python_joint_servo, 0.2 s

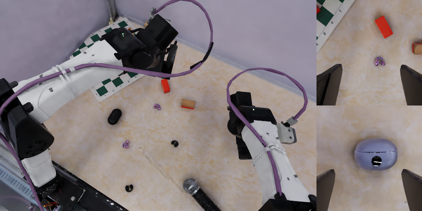R joints 24 129 106 -65 43 89, 444 -208 60, 28 -61 -74, -91 -42 0, 87. L joints -19 112 108 -53 -19 -28, 463 186 193, 58 14 -80, 24 -97 0, 74. Camera 142 -5 753, 35 19 -92, 49 -87 1
right.servo_j([0.421, 2.256, 1.850, -1.131, 0.758, 1.557])
right.gripper.move(0.087)
left.servo_j([-0.338, 1.952, 1.882, -0.931, -0.337, -0.491])
left.gripper.move(0.074)

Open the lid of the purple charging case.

right.servo_j([0.425, 2.261, 1.833, -1.133, 0.794, 1.552])
right.gripper.move(0.086)
left.gripper.move(0.075)
